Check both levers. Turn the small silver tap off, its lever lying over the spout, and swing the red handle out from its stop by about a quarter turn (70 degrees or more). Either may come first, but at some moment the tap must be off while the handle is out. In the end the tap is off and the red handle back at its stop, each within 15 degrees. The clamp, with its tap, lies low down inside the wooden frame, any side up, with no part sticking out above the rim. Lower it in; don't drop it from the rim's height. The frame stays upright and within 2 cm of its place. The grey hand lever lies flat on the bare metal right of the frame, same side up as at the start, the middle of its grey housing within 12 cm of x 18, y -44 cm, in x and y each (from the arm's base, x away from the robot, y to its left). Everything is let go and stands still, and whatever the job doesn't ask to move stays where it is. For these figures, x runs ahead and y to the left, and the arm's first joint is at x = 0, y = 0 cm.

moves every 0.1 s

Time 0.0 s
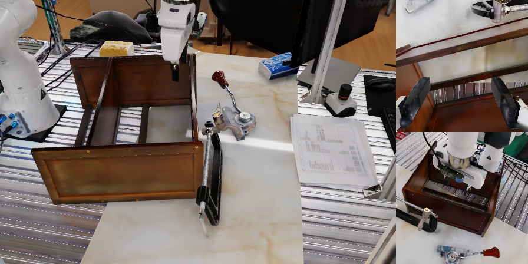C542 R487631455497600502480501402080e380526474

R502501496501496500500
R505502493501492501500
R510504485503484501492
R515505478504479502492
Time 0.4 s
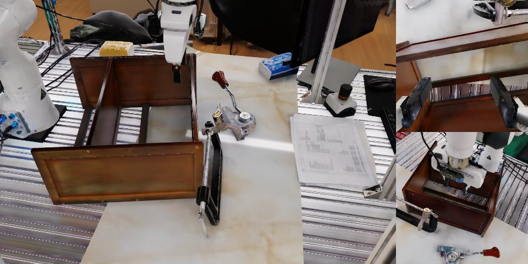C542 R487632454496600502490502401075e381526474

R519506474505475503490
R521506472506474503494
R521506474507473504492
R522506475507473504494
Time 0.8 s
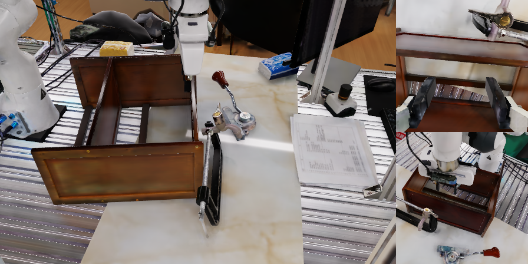C542 R491634445493600504517505402064e388528471

R522505476507473504492
R522505476508473504494
R521505476508473504492
R521505476508473504494
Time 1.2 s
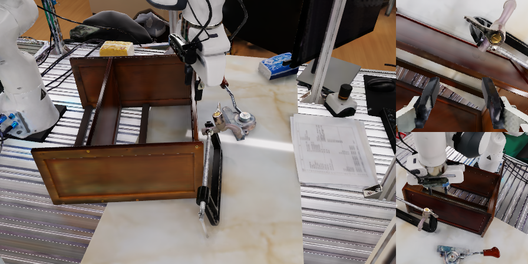C542 R496636437488599506544511411054e397531468

R522505476508473504492
R522505476508473504494
R522505475507473503492
R522505475507473503494
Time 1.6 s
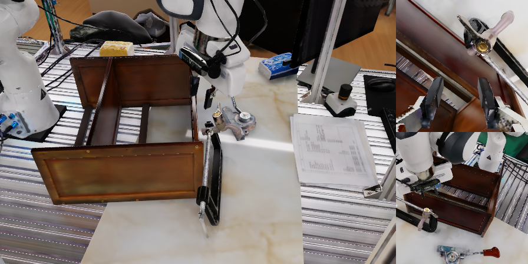C542 R500638431484598507564516425045e405535465

R521505474507473503491
R521504474507473504494
R521505473506473504492
R521506473506472505494
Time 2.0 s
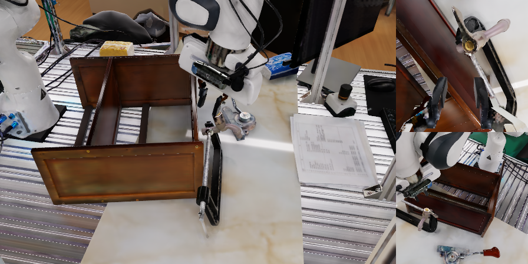C542 R506640423479597509583523449034e413541460

R520509472505472506492
R518511471505472507495
R516518471505473509493
R514524471505474512495
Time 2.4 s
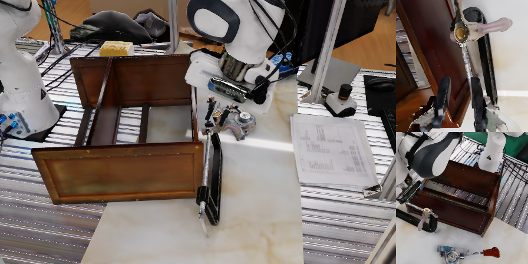C542 R510644416471595507592530474025e422549456

R509530476505480514500
R506533481504485515500
R504531486502489514500
R503525488501492512500
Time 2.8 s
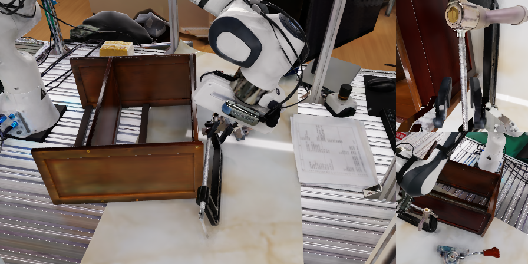C542 R510654411457590506589544489024e431561452

R504514491501494508500
R501508493500496505500
R499504495500497503500
R496503496499497502500
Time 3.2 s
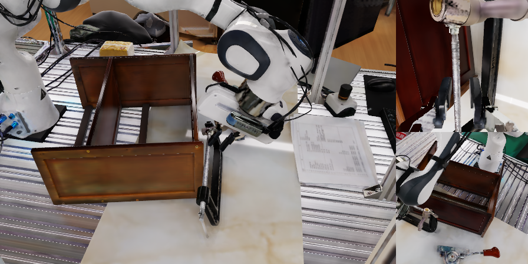C542 R511659410453588506588548492024e434567450

R494503497499498502500
R493504497499498502500
R492506497500498502500
R492508497499498502500
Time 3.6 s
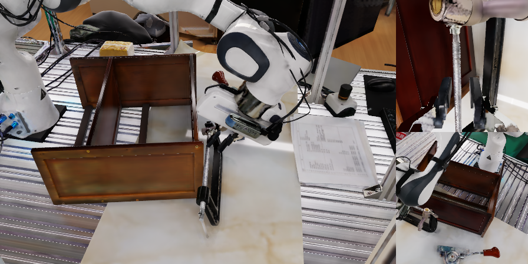C542 R510660410452587506587549492024e434567450

R493507497499498502500
R495505496
R497502496
R498501496
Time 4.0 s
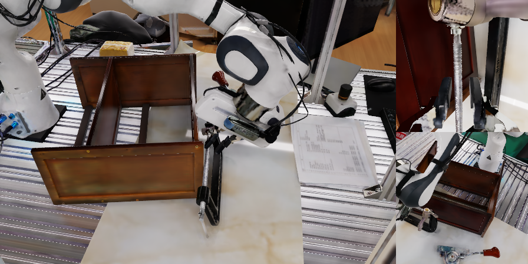C542 R508662411450587506586550492024e435568450

R498500496
R498500496
R499500497
hold
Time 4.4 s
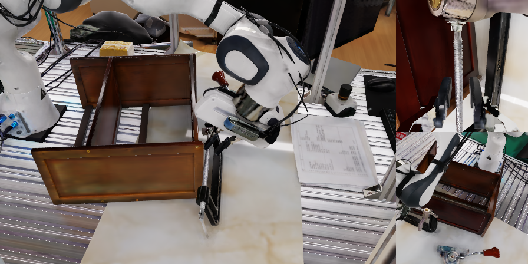C542 R508662410450586504586550492024e435568450

hold
hold
hold
hold
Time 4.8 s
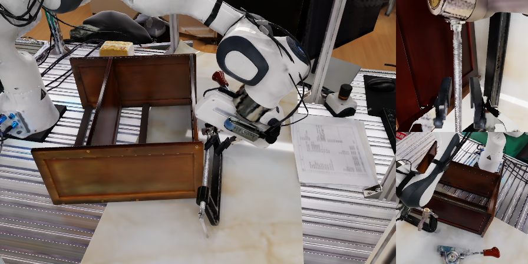C542 R508662410450587504586550493024e435568450

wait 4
R498501500
R497502500
R494507499
R492509499
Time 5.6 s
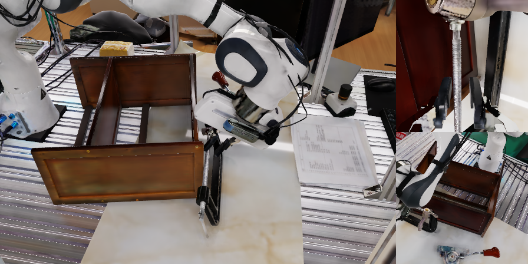C542 R508663409450587504586550493024e434567450

R492508499
R492507499
R493507499500500500495
R493508499500500499495
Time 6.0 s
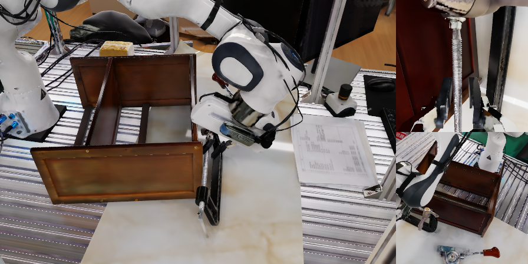C542 R506665409450586504586550493021e434566450

R494509500500500499495
R495510500
R496509500
R498507500
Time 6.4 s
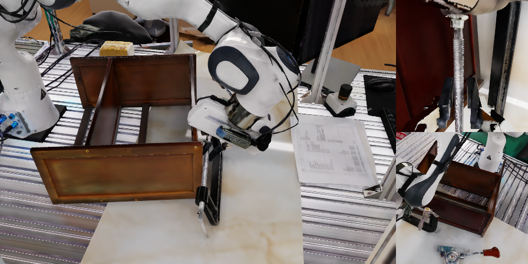C542 R504667409450587504586550493018e433565450

R499504500
R500504500
R500503500
R500503500
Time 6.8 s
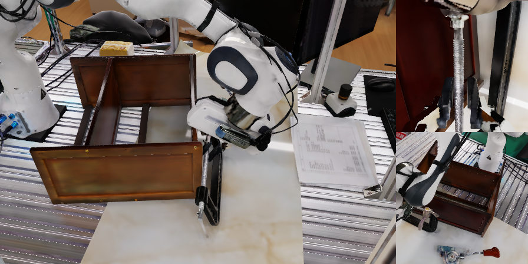C542 R504667409450587504587550493018e433565450

R500503500
R500503500
R501503500
R502503500
R503503500
R506502499
R509501499500501498500
R510501499
R512503499500501495500
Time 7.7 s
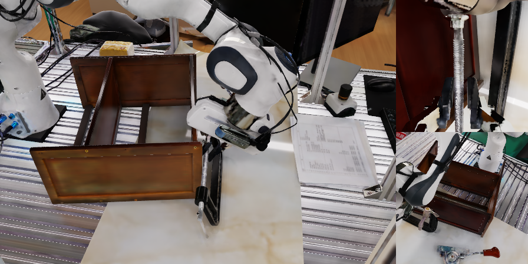C542 R504667409451587504587550493018e433565450

R515505499500501492500
R514505499500501492500
R511506500500501494500
R506505501501501497500
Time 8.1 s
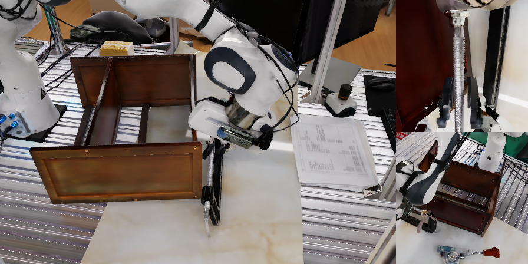C542 R507668408456590503589544493018e432564450

R504502502
R503500502
R504499502
R504499502
R504499502
R504499502
R504499502
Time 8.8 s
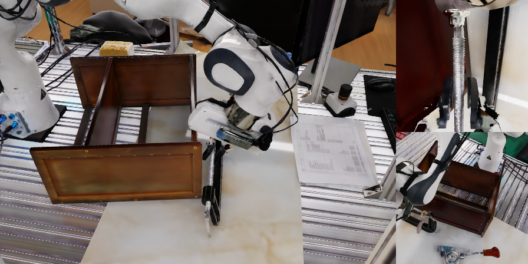C542 R507669408456590503590544493018e432564450

R503499502
R503499502
R502500501
hold
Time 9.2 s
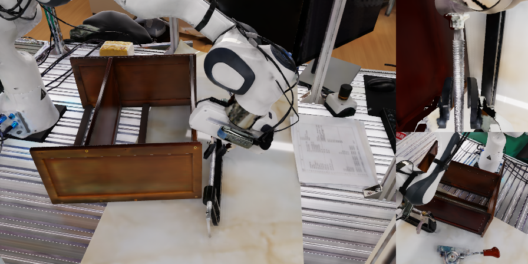C542 R508668409457590504590543493018e432564450

hold
hold
hold
hold
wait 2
